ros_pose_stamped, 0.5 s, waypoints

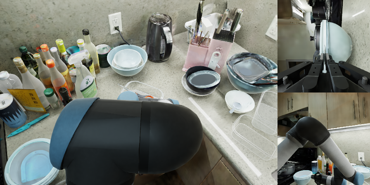R 536 117 89, -7 100 0, 0 0 -100, 4. Camera 143 2 766, 60 -26 -76, -39 -92 0
pose: {position: {x: 0.5357, y: 0.1165, z: 0.0893}, orientation: {x: -0.707, y: -0.024, z: 0.026, w: 0.707}}
gripper: {position: 0.0038}

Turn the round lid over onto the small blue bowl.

pose: {position: {x: 0.5367, y: 0.1137, z: 0.0892}, orientation: {x: -0.706, y: -0.026, z: 0.027, w: 0.707}}
gripper: {position: 0.0357}
